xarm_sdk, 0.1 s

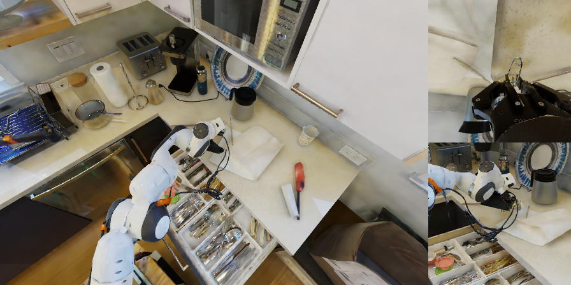R 852 307 49, 55 24 -80, -38 92 1, 24. Camera 329 -133 991, 41 35 -84, 65 -76 0
arm.set_servo_cartesian([851.8, 307.0, 49.1, 179.0, 36.7, -158.2])
arm.set_gripper_position(235)

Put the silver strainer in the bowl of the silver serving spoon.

arm.set_servo_cartesian([860.6, 308.6, 40.2, 179.1, 38.4, -158.5])
arm.set_gripper_position(0)
